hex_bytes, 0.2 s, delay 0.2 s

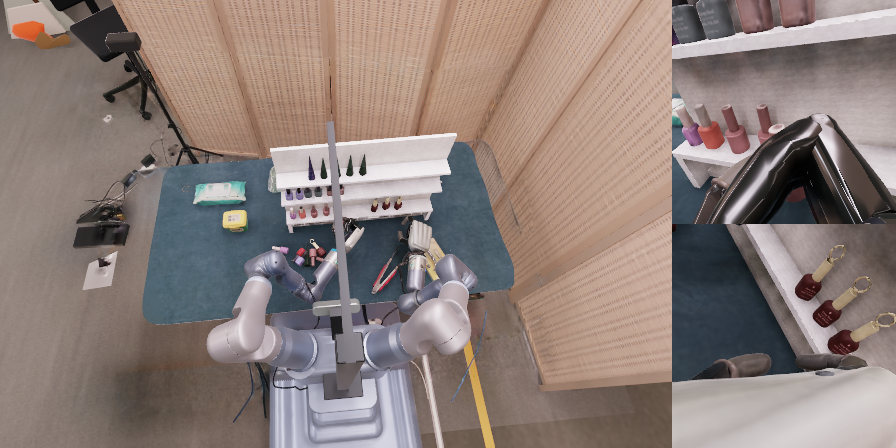R 238 1180 592, -63 51 59, 38 -46 80, 22, tips -11 94 114, -30 116 140, -36 77 107, -45 70 82, -59 66 70. L 8 1153 617, -44 21 87, 90 16 41, 13, tips -1 93 110, 17 110 142, 21 79 91, 37 76 80, 50 77 62. Camera 1289, 0 89 46, 100 0 0

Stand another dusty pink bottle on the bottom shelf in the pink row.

800800800800800800B7E8008008008008008008008008008008008008008008008098298D97F480D803FFF800800800800800800800800800800800800800800800
